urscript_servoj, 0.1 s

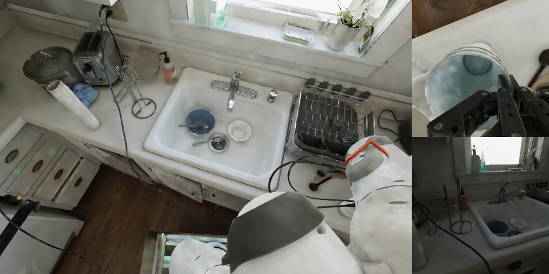R joints -24 0 -39 -128 -6 130 -21, 232 -483 139, -5 -8 -100, 60 80 -9, 6. Camera 97 35 815, 45 2 -89, 4 -100 0
servoj([-0.4152, 0.0018, -0.6800, -2.2318, -0.1009, 2.2757, -0.3699])
rq_move(236)

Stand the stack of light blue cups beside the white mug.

rq_move(246)
